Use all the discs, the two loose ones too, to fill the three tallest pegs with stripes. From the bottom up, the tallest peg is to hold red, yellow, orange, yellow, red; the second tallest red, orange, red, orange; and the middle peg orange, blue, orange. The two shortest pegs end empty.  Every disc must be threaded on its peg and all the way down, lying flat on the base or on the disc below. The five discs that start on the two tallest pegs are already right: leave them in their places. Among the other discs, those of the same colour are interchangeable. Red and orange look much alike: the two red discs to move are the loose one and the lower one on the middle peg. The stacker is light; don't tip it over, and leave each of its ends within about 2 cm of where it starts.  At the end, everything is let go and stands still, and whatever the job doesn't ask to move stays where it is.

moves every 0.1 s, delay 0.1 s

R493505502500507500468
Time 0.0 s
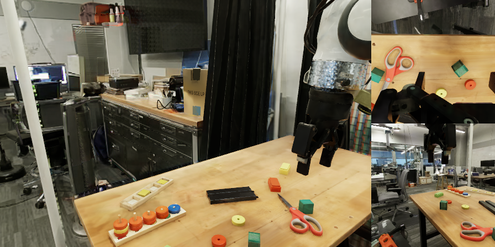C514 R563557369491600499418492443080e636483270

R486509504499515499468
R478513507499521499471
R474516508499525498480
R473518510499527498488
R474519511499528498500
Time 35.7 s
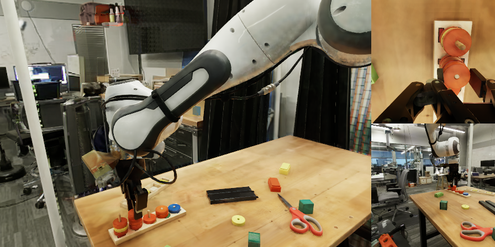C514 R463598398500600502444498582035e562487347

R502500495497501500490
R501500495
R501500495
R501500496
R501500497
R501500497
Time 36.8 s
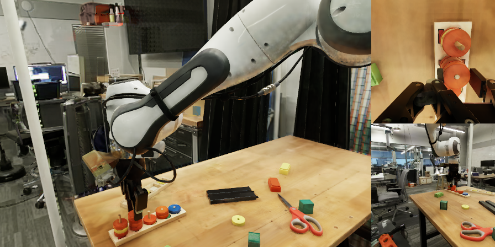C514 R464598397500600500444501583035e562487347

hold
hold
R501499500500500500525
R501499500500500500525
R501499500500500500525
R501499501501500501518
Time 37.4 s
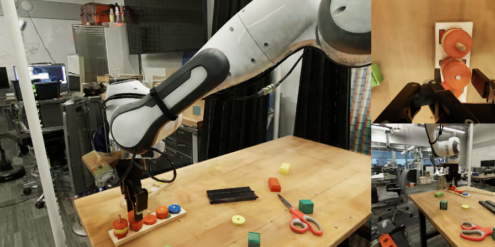C514 R463599396501600499444501583050e562487347

R501499502501500501510
R501499503
R500498503
R500498502
R500498502
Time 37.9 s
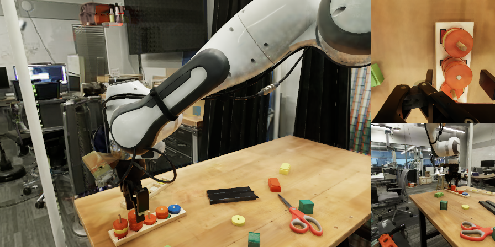C514 R464599396501600499444501583060e562487347

R500498501
hold
hold
hold
R501490501500500500488
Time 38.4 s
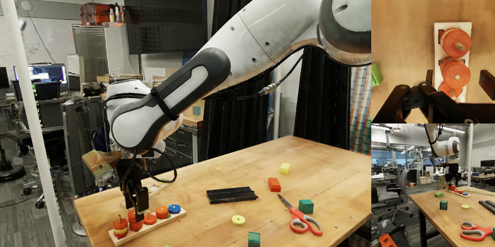C514 R463598396500600500444500583060e563486346

R501479501500500500488
R506473501500500500491
R512471500
R527479500
R540488500
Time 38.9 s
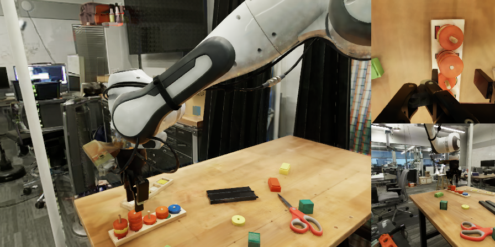C514 R465590398498600502444498583048e566483344

R536495498498500498500
R540498499
R541499499
R545500499
R536499499
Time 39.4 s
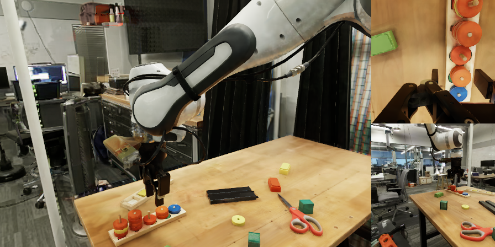C514 R480590399500600500444500583048e573477339

R538498499500499500500
R539497499
R544497500
R535497500
R537497500
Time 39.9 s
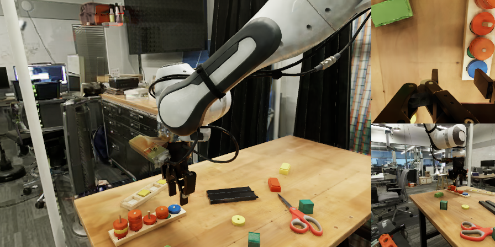C514 R496590401501600500443500582048e580472334

R538497500500499501500
R543497501
R534497501
R535496501
R536496501500498501500
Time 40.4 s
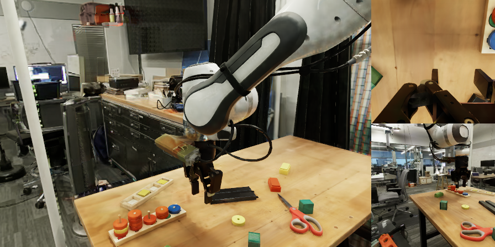C514 R511590402501600500443500582048e586469327

R541497501
R533497501
R534499502
R533500501
R529501501
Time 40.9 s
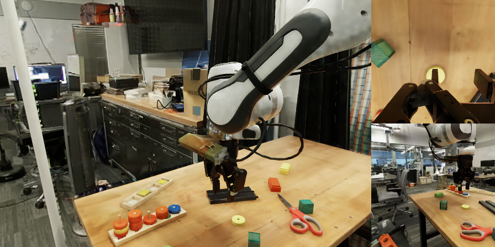C514 R525590403501600500442500582048e591467322

R523507502
R516512501
R510515501
R506513501
R501512502
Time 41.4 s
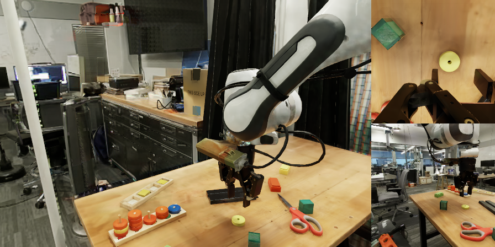C514 R534595402500600500442500582048e593467320

R498511504
R496511504
R495511505
R494512506
R494513506
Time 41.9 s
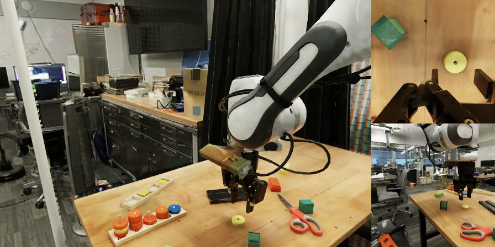C514 R535598402500600501442499582048e593467321

R494511507
R495509507
R495506507
R495504507
R495503507
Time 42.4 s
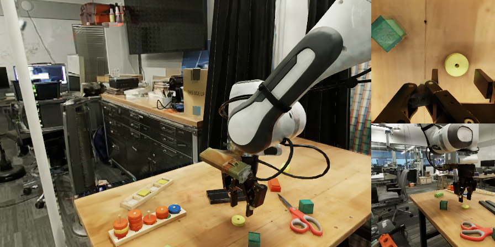C514 R535600402499600500443499582048e592467323

R495503507
R495502506
R495501506
R495500505
R497500503
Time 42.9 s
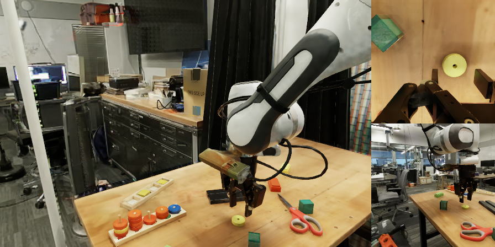C514 R534601403499600500442499581048e591467324

R498500501
hold
R500499498
R501498497
R501498498
